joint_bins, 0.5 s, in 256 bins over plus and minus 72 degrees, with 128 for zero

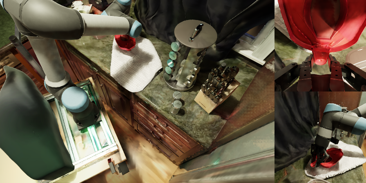R joints -156 -80 112 -135 -70 124, 419 424 93, 5 40 -92, -99 14 1, 31. Camera 115 -449 834, 21 44 -87, 90 -43 0

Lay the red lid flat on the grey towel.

124 138 130 120 132 115 1
